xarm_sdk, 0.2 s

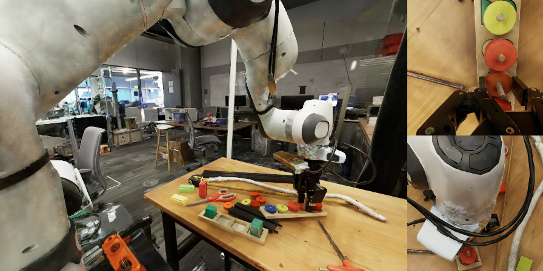R 662 -108 34, -8 0 -100, 58 82 -5, 35. Camera 62 -303 398, 63 75 -21, 76 -65 -3
arm.set_servo_cartesian([662.2, -108.4, 33.7, -177.2, -3.9, 144.5])
arm.set_gripper_position(371)

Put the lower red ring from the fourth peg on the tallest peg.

arm.set_servo_cartesian([658.4, -106.6, 49.3, -176.9, -4.2, 145.0])
arm.set_gripper_position(1)
